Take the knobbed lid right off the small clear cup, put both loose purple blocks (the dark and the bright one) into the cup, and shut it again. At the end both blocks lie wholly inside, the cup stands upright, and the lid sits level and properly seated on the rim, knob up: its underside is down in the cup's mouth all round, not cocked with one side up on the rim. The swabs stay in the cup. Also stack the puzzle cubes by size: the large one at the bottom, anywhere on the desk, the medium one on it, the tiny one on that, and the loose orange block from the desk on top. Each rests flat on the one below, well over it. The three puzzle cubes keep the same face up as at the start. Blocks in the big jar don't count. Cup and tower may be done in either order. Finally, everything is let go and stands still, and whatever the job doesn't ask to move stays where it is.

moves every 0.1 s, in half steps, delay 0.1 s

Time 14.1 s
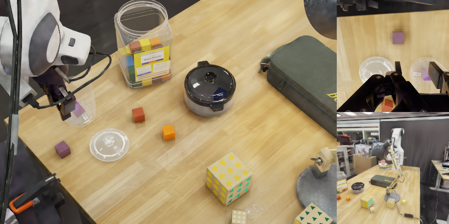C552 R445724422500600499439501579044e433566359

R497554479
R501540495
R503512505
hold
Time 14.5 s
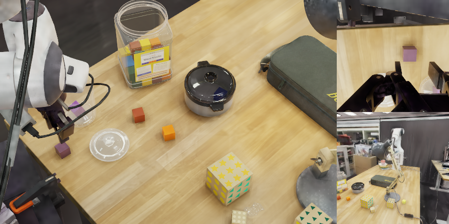C552 R444733416500600500438500578044e438570365

hold
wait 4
R501516502
R501534502500496500500
R499562503
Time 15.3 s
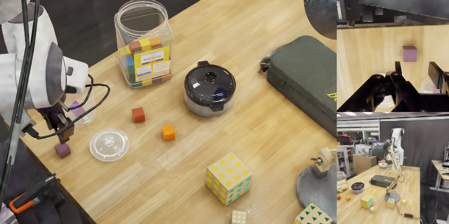C552 R444736416500600500436500577044e438573370

R501576506500498500500
R501558506
R500536504
R503508501499500498460
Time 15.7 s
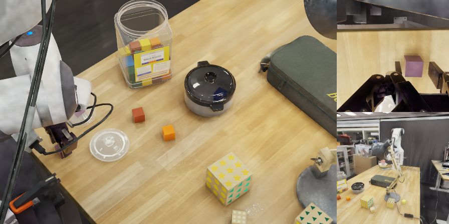C552 R443748416500600500436500576044e439581382

R503502501500500500460
R499502503500500500460
R501502502500500500468
R498502501500500500476
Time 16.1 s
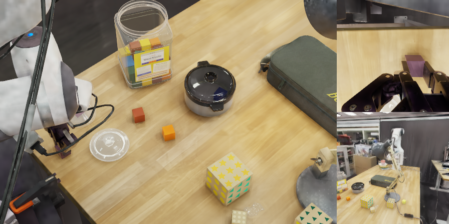C552 R444748416500600500436500576025e439581382

R498502501500500500476
R500482500500500500476
R500462500
R503428501
R504410502499496498490
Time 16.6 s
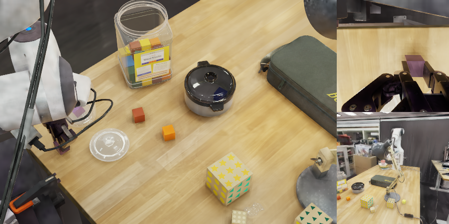C552 R444743417500600500436500576025e439577377

R504406511497494499490
R502410520498494501490
R507422547499492503490
R515428563498492501490
